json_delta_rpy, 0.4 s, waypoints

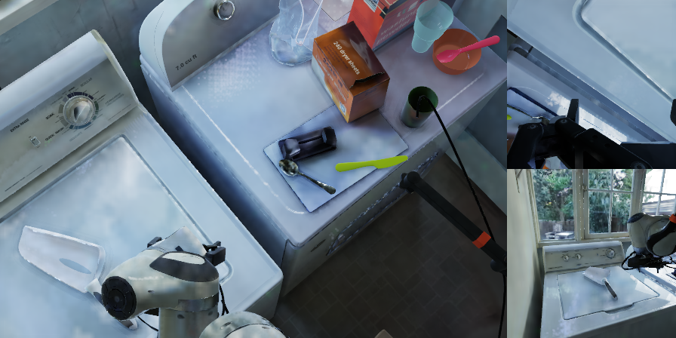R 493 -106 109, 14 -50 -85, 80 56 -20, 84. Camera 216 -5 1295, 25 -24 -94, -68 -73 0

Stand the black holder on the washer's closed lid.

{"arm": {"position": {"x": 10.6, "y": -147.9, "z": -3.8}, "rotation": {"roll": 13.3, "pitch": -0.8, "yaw": -25.8}}}
